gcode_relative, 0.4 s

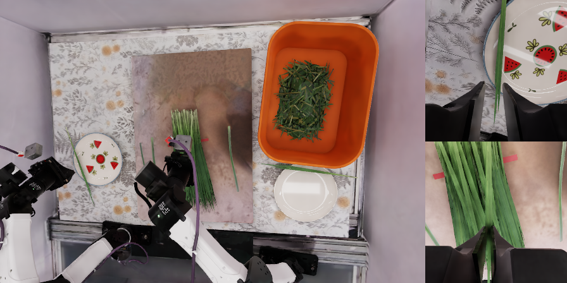R 321 58 118, 41 2 -91, 2 -100 -2, 7. L 235 504 86, 29 19 -94, 47 -88 -3, 21. Camera 477 -119 872, -10 14 -99, 9 -98 -15

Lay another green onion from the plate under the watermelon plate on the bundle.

T1 G91 G1 X-0.1 Y0.5 Z-23.5 A-1.1 B0.5 C0.4 S5.8
T2 G91 G1 X-2.2 Y-2.8 Z-22.5 A-1.9 B2.2 C0.0 S21.8
